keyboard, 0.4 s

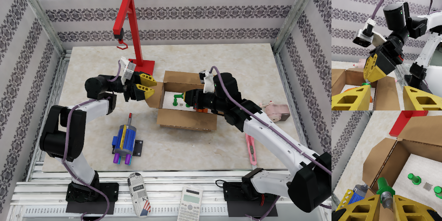R 67 722 467, -69 50 52, 71 58 39, 12. L -57 653 458, 99 -6 -16, -17 -17 -97, 31. Camera 956, -2 87 49, 100 2 0

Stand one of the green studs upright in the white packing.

R> a3 r8 s10 k5 e2 j15 x12 L> r1 s2 j1 x1
